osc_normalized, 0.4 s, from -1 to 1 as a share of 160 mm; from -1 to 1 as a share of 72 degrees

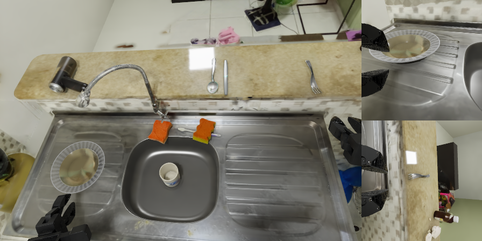R 556 -330 396, 88 -4 -48, -5 -100 0, 30. L 354 522 175, 77 20 -60, -58 -16 -80, 32. Camera 176 1 979, 54 16 -83, 9 -99 -13

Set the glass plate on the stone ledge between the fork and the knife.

[0.000, 0.000, 0.000, 0.000, 0.000, 0.000, 0.35, 0.189, 0.054, -0.154, 0.006, -0.005, 0.001, 0.47]
